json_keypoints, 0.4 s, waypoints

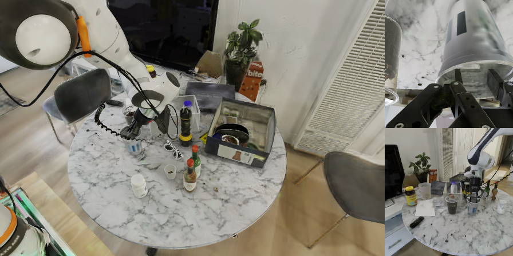R 477 115 112, -35 48 -80, -82 -58 1, 38. Camera 128 -468 762, 59 41 -70, 59 -81 2
{"arm": {"points": [519.3, 56.9, 207.9, 500.7, 131.7, 111.5, 453.3, 98.3, 112.1]}}

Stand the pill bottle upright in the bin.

{"arm": {"points": [500.0, 35.9, 265.7, 491.3, 108.8, 165.5, 436.4, 76.0, 166.8]}}
